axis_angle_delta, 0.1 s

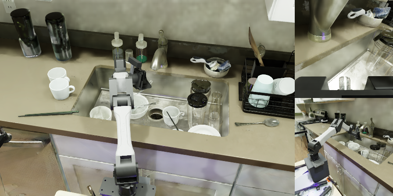R 628 46 -33, 59 -73 -33, -72 -67 20, 17. Camera -551 -181 993, 72 14 -68, 19 -98 0

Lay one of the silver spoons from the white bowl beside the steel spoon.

position: -0.2 -0.1 -0.9; rotation: -0.05 0.97 -0.23 0.8; gripper: 0.0
